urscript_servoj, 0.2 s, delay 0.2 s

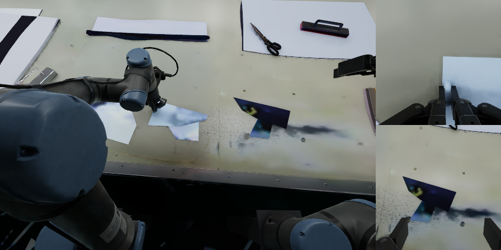R joints -72 -54 -113 -76 81 14, 376 -392 409, 47 -2 -88, 1 -100 3, 88. L joints -94 -111 -116 -44 90 10, 507 164 16, 0 0 -100, -26 -97 0, 8. Camera 72 0 757, 43 1 -90, 1 -100 -1
servoj([-1.2560, -0.9437, -1.9723, -1.3295, 1.4087, 0.2423]) # right
rq_move(0) # right
servoj([-1.6380, -1.9300, -2.0225, -0.7636, 1.5743, 0.1782]) # left
rq_move(230) # left

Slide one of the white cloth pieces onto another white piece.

servoj([-1.6300, -1.9121, -2.0126, -0.7936, 1.5744, 0.1862]) # left
rq_move(255) # left
